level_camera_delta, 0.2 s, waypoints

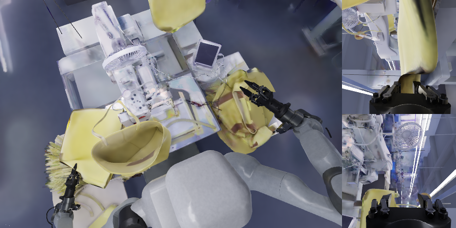R 313 747 327, -76 4 65, -2 -100 4, 60. L -553 1147 -6, 15 0 99, 1 100 0, 25. Camera 1594, 0 97 26, 100 0 0

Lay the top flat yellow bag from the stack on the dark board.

R500500500500500500501 L500507500500500500475
